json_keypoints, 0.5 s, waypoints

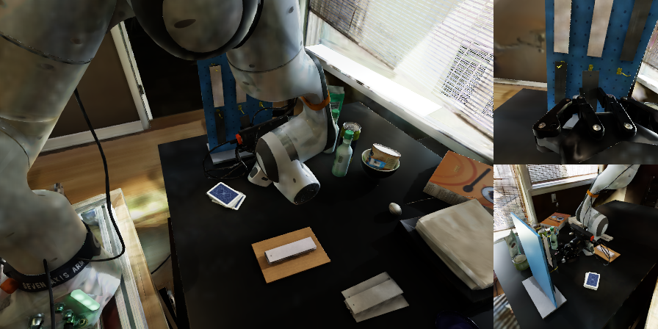R 526 231 152, 14 99 -8, 98 -13 12, 31. Camera 160 -400 626, 37 66 -65, 86 -51 -2
{"arm": {"points": [508.8, 112.2, 161.4, 500.7, 233.9, 148.4, 550.4, 227.3, 154.6]}}

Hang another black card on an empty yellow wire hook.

{"arm": {"points": [503.5, 130.1, 152.1, 521.5, 249.2, 152.1, 540.9, 244.6, 152.1]}}
